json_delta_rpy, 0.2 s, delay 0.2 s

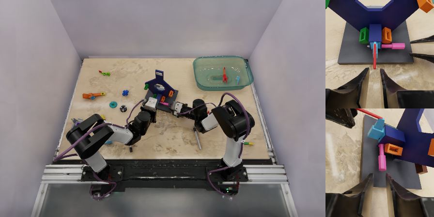R 356 -37 51, 46 86 -22, 81 -31 49, 23. L 328 61 75, 91 -30 -28, -31 -95 0, 19. Camera -155 12 954, 48 0 -87, 0 -100 0

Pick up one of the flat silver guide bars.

{"right": {"position": {"x": -12.6, "y": -3.7, "z": 1.7}, "rotation": {"roll": -1.3, "pitch": 5.2, "yaw": -4.8}, "grip": 0.26}, "left": {"grip": 0.20}}
